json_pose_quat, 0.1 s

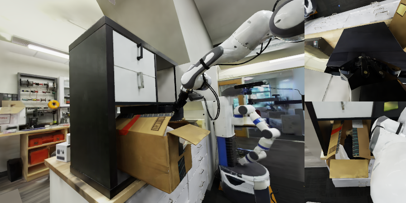R 722 -313 327, 54 -23 -81, 25 96 -11, 1. Camera 367 522 356, 57 -82 6, -82 -57 -5
{"arm": {"position": [0.722, -0.313, 0.327], "rotation": [0.295, 0.106, 0.945, -0.091], "gripper": 0.001}}

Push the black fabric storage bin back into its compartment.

{"arm": {"position": [0.735, -0.318, 0.335], "rotation": [0.304, 0.104, 0.943, -0.092], "gripper": 0.000}}
